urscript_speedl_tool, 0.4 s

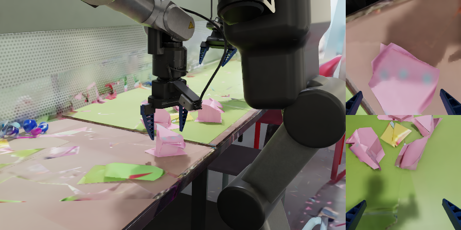R 157 206 1388, -38 79 -49, -78 1 62, 101. L -15 317 885, 0 100 0, -75 0 -66, 97. Camera 373, 0 29 96, 100 0 0

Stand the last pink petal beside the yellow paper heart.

speedl(in_tool([0.000, 0.000, 0.000, 0.00, 0.00, 0.00]), a=5) # right
rq_move(1) # right
speedl(in_tool([0.002, 0.000, 0.071, 0.00, 0.01, 0.00]), a=5) # left
rq_move(19) # left
